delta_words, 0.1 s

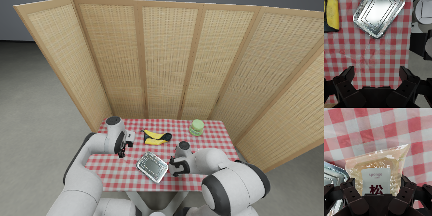R 171 1052 380, 0 100 0, 97 0 -24, 74. L -225 811 387, 0 100 2, -2 2 -100, 85. Camera 1127, 3 71 70, 100 -4 0

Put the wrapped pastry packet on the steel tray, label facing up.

R left 35 up 5 away 2 tipaway 0 open 1
